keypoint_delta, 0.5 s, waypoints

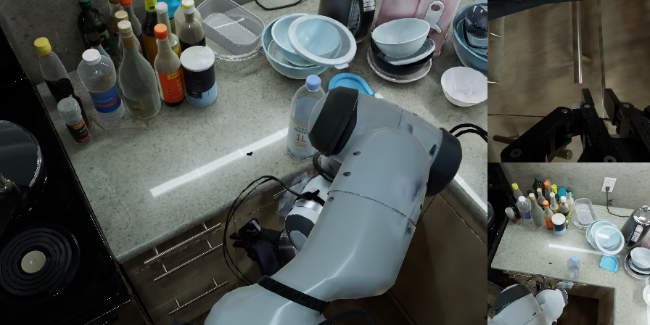R -18 1184 543, -74 57 35, -32 -76 57, 19. Camera 1030, 0 83 55, 100 0 0

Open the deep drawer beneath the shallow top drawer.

R469517503516525473503516495
